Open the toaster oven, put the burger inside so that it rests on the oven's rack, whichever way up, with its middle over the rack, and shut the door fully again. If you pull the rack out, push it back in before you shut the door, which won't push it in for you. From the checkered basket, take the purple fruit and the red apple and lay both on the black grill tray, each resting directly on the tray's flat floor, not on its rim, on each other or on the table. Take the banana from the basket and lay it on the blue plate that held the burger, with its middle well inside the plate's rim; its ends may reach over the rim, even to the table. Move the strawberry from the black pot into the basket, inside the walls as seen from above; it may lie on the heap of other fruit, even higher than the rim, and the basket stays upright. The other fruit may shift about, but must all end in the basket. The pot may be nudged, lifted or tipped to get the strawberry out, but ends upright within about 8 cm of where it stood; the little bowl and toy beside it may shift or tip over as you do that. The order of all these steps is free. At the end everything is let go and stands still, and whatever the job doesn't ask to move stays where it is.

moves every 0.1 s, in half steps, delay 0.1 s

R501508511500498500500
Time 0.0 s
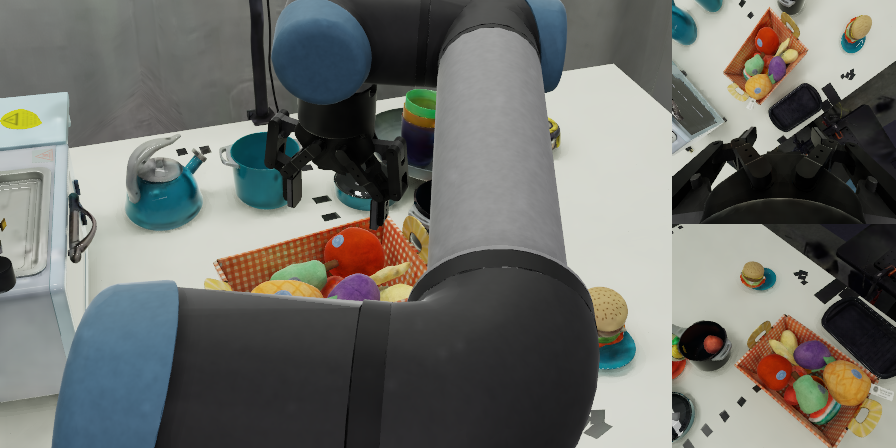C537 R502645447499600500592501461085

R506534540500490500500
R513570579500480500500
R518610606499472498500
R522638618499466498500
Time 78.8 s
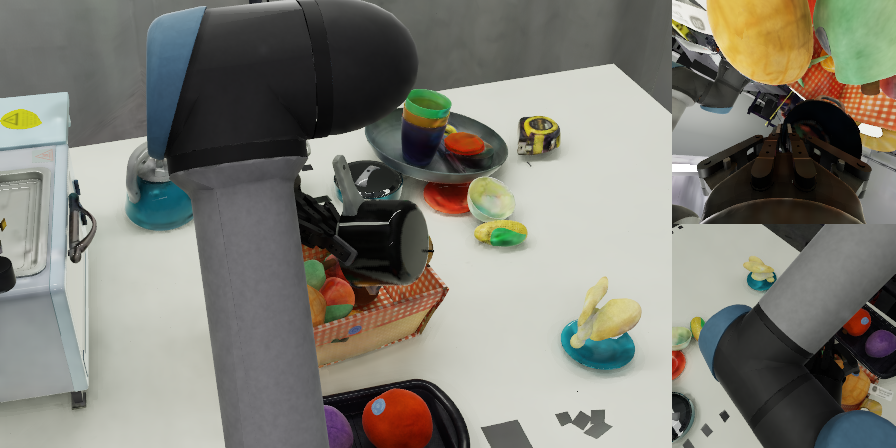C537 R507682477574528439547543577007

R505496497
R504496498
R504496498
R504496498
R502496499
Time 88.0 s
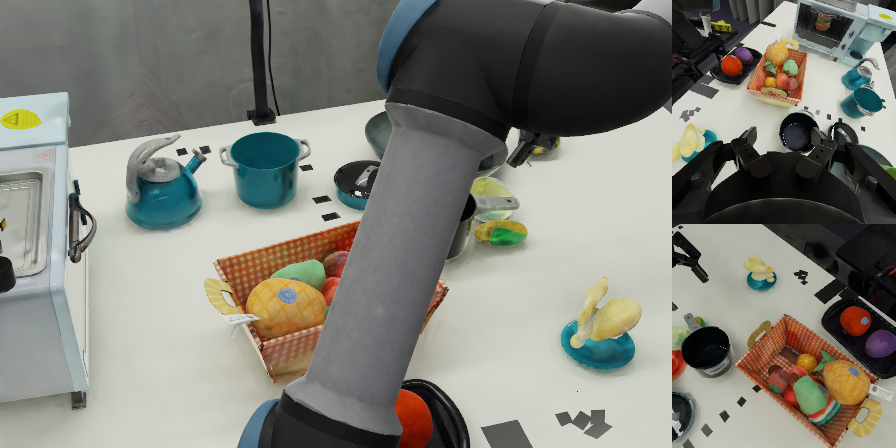C537 R554678529443576469443490581084

hold
hold
hold
hold
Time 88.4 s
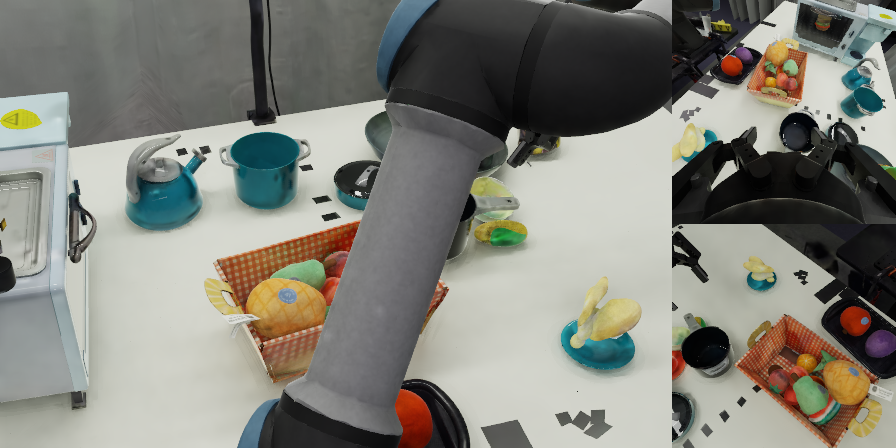C537 R554678529443576469443490581084

hold
hold
hold
hold
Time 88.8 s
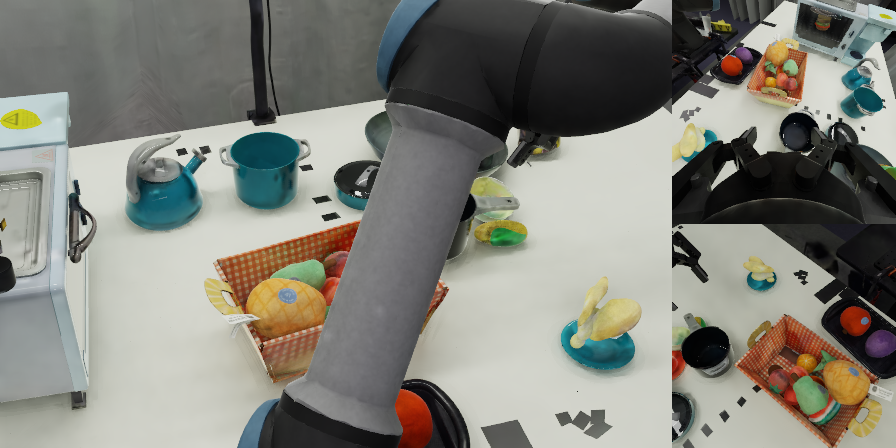C537 R554678529443576469443490581084

hold
hold
hold
hold
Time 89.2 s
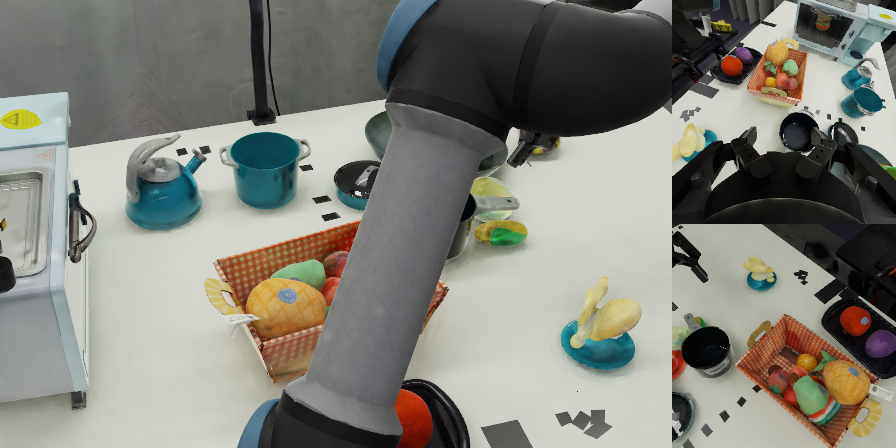C537 R554678529443576469443490581084

done
